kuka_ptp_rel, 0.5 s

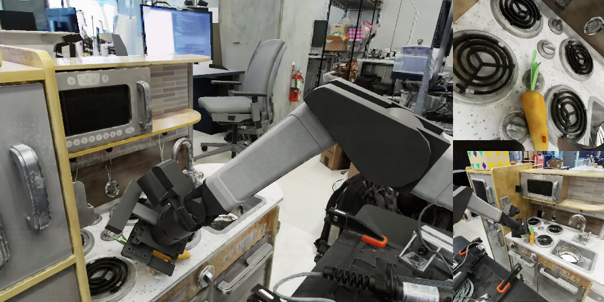R joints 13 159 114 1 12 -30, 620 80 127, 72 -6 -69, 40 -78 48, 73. Camera 196 399 550, 61 -71 -35, -75 -66 4

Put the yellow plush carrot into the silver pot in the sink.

PTP_REL {A1 -0.47, A2 8.45, A3 13.66, A4 -4.01, A5 -0.34, A6 -0.28}
GRIP(73.8)
